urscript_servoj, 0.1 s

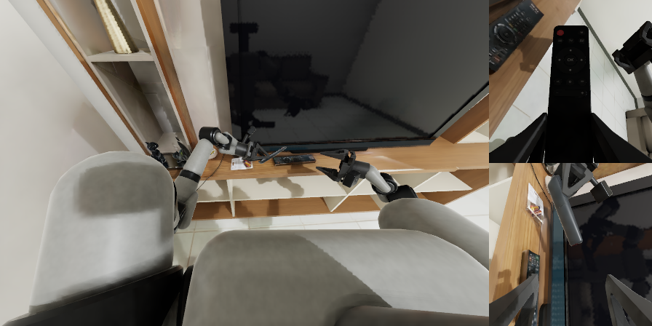R joints 27 43 33 -117 2 -61 -52, 429 -228 173, 51 85 -15, 34 -3 94, 58. L joints -15 18 -12 -107 35 77 -55, 497 -27 133, -6 -94 -33, -59 -23 77, 37. Torso joints 459. Base. Camera 64 61 543, 69 0 -72, 0 -100 -1
servoj([0.4647, 0.7588, 0.5696, -2.0341, 0.0408, -1.0598, -0.9141]) # right
rq_move(92) # right
servoj([-0.2646, 0.3096, -0.2086, -1.8617, 0.6101, 1.3381, -0.9589]) # left
rq_move(151) # left
set_torso([0.459])
set_base([0.000, 0.000, 0.0000])

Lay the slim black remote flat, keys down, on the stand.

servoj([0.3058, 0.7517, 0.4266, -1.9581, -0.0537, -1.1336, -0.9077]) # right
rq_move(89) # right
servoj([-0.2637, 0.2796, -0.1269, -1.7649, 0.6920, 1.4340, -1.0123]) # left
rq_move(184) # left
